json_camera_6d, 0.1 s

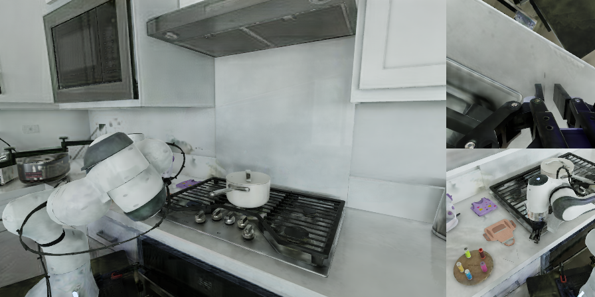R -375 277 1030, 1 99 17, -100 0 7, 16. Camera 465, -1 -99 -17
{"arm": {"position": [-0.375, 0.277, 1.030], "rotation": [-0.071, 0.168, -0.983, -0.997, -0.002, 0.072], "gripper": 0.016}}

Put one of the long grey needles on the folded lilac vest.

{"arm": {"position": [-0.375, 0.287, 1.034], "rotation": [-0.088, 0.161, -0.983, -0.996, -0.002, 0.089], "gripper": 0.016}}
